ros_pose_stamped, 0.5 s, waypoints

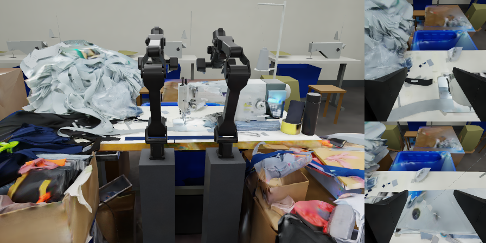R 350 -133 276, 77 3 -64, 3 -100 -1, 86. L 352 140 283, 77 0 -63, 0 -100 0, 86. Camera -944 91 525, 93 -5 -37, -5 -100 1
right_pose: {position: {x: 0.3496, y: -0.1333, z: 0.2763}, orientation: {x: -0.906, y: -0.012, z: -0.423, w: 0.009}}
right_gripper: {position: 0.0860}
left_pose: {position: {x: 0.3520, y: 0.1399, z: 0.2826}, orientation: {x: -0.903, y: 0.003, z: -0.429, w: 0.000}}
left_gripper: {position: 0.0860}

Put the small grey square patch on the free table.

right_pose: {position: {x: 0.2751, y: -0.2197, z: 0.2663}, orientation: {x: -0.891, y: 0.073, z: -0.441, w: -0.081}}
